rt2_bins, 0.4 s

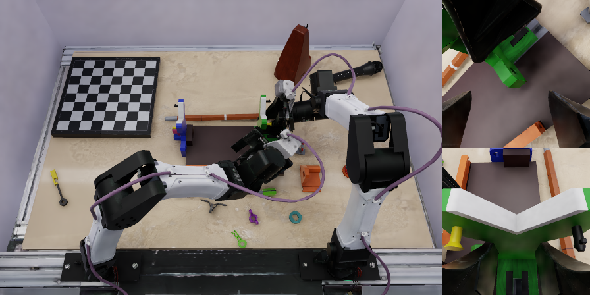R 371 -121 106, 3 97 -25, 100 -3 -1, 40. L 301 -107 77, 83 -31 -47, -54 -70 -47, 86. Camera -165 -13 957, 48 1 -88, 0 -100 -1

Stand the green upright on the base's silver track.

0 128 130 118 128 128 129 174 128 128 128 128 128 128 1
